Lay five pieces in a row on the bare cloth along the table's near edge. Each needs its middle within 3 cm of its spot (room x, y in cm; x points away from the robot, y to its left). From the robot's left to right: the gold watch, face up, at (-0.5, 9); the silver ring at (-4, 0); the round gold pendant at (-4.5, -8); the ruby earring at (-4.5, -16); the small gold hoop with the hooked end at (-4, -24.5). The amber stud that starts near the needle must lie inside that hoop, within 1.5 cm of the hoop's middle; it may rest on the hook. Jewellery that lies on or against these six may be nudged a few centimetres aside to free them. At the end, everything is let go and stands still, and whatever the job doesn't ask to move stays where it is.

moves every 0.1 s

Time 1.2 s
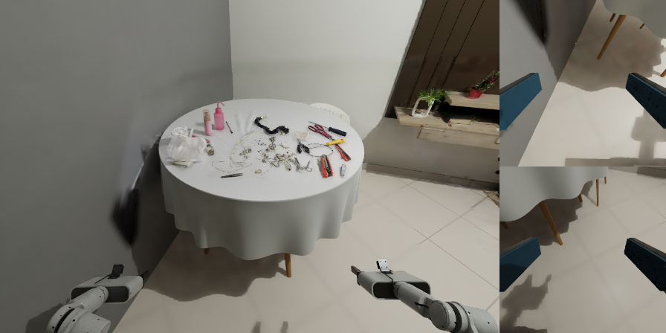C537 R603698364501568574600500499094e605644236 L396701366500569572600499500094e390644239 E500536

R500493500e500493500 L500493500e500493500 B500500502
R501486500e500486500 L502483503e501486501
R501482501e500482500 L502479503e501482501
R500482501e499482500 L501479502e500482501
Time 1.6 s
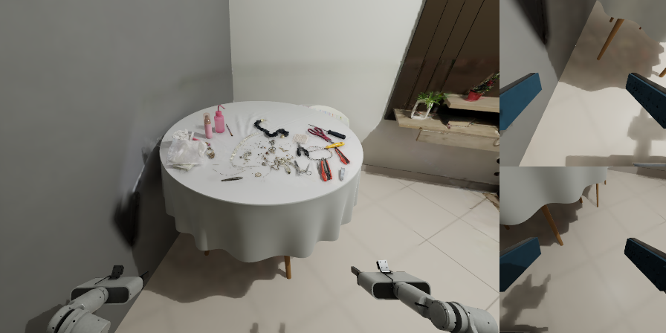C535 R605695371499568574600500501094e609641243 L398698367499570572600499503094e395642240 E500536

R500482500e499482500 L501479502e500482501
R501482500e500482500 L501480502e500482501
R501482500e500482500 L501480502e500482501
R500482500e500482500 L501480502e501482501
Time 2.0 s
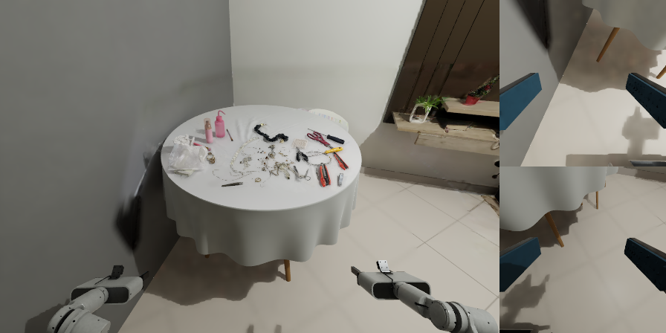C535 R602698365499568574600500501094e606644237 L395701362499570572600499503094e391645236 E500536

R500483500e500482500 L501480502e501482501
R500483500e500482500 L501480502e500482501
R501482500e499482500 L501480502e500482501
R501482501e499482500 L501480502e500482501
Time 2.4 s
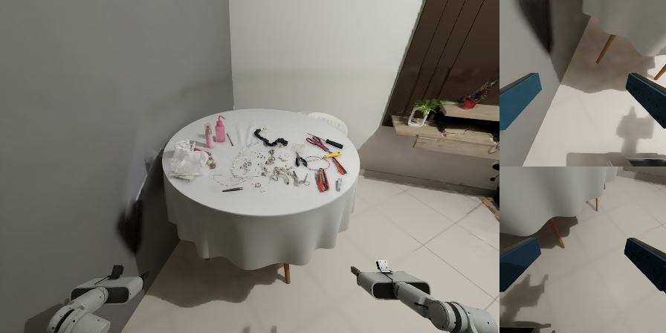C536 R605701369500568574600500500094e607647241 L398704369500570572600499501094e393648243 E500536

R500482501e500482500 L501479502e500482501
R500482500e500482500 L501479502e501482501
R501482500e500482500 L501480501e501482500
R501482500e500482500 L501481501e500482500
